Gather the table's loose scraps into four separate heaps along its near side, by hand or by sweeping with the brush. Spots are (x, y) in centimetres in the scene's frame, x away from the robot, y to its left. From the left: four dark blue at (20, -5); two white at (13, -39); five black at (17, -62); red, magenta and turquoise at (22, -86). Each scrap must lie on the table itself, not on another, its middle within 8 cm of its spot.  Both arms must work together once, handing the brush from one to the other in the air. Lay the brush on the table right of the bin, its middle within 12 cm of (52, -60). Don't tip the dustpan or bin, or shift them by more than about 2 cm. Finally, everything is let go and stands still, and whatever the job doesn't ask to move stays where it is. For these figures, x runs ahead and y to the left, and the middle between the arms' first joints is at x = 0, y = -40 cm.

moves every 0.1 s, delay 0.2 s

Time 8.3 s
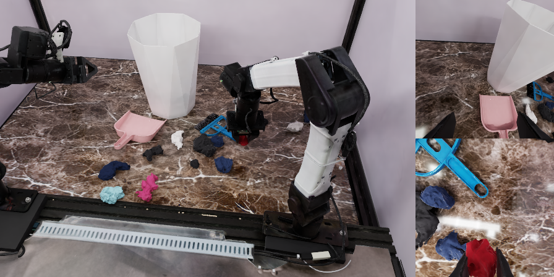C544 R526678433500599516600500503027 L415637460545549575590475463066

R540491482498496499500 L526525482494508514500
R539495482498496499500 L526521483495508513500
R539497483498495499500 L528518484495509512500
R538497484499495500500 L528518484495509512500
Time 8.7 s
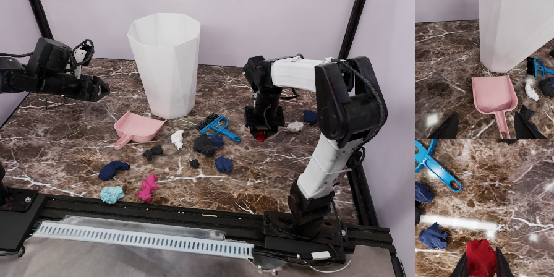C544 R538673431500599517600500501027 L424649453545562565588484455061

R536498485499494500500 L528518484495509511500
R536502485499494500500 L529520483495509512500
R535505486499494500500 L529521482494509512500
R533508486499494500500 L529520483494509512500
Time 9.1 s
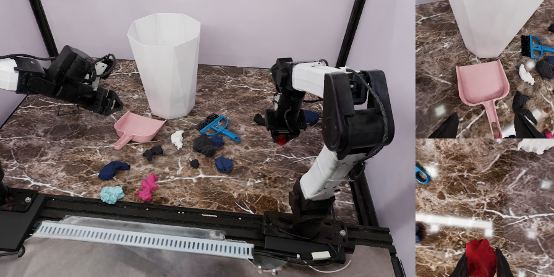C544 R552673427501599516600499500027 L433657446544572555584490446061

R529515488500493501500 L529521482494509512500
R524520492501493501500 L529521481494509511500
R519522496503493501500 L528521481494509511500
R512515502504493500500 L520514486495507508500
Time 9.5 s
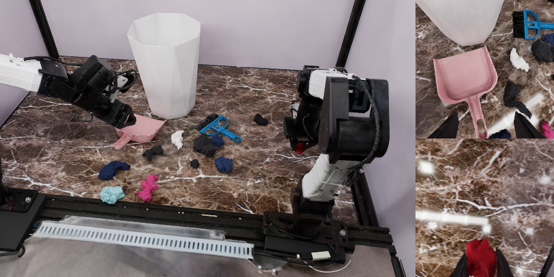C544 R563677421501599512600499499027 L442665441539580545579496439061

R505515507504494500500 L517511488495506507500
R501515509504495500500 L514508490496506506500
R499518507503496501500 L516508489496506505500
R499516505503497501500 L514509489496506505500
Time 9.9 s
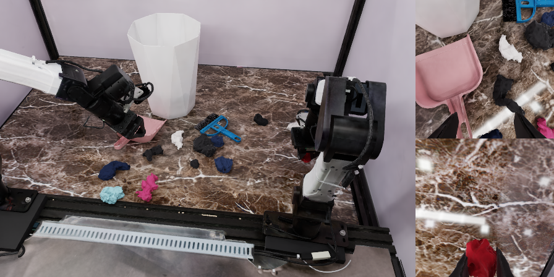C544 R568683420501599513600499503027 L448671436535585538575499434061

R500512507503498501500 L511508490497505505500
R500510507503499501500 L510505492497504504500
R499509507 L510503493498504504500
R499509505 L509503494498504504500
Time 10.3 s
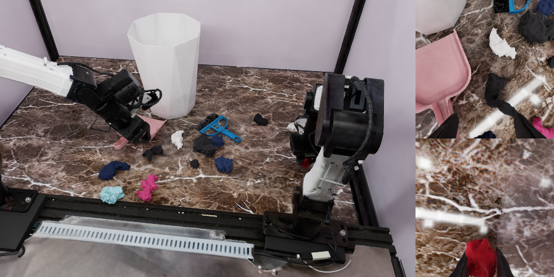C544 R568688420500599513600499504027 L451674434533588534572500431061

R499509504 L509503494498504504500
R499508504 L508504494498504504500
R499505504 L506502495498503503500
R499503504 L504500496499503502500
